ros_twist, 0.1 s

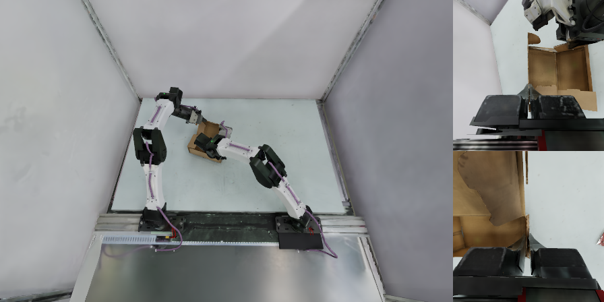R 353 38 44, 61 -24 -75, -34 -94 2, 8. L 478 129 158, 1 -86 -50, -80 29 -52, 1. Camera -179 2 985, 50 2 -87, 1 -100 -1

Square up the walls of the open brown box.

right_twist: {linear: {x: 0.001, y: 0.006, z: 0.005}, angular: {x: 0.03, y: -0.03, z: -0.01}}
right_gripper: {position: 0.001}
left_twist: {linear: {x: 0.000, y: 0.000, z: 0.000}, angular: {x: -0.01, y: 0.07, z: 0.00}}
left_gripper: {position: 0.026}
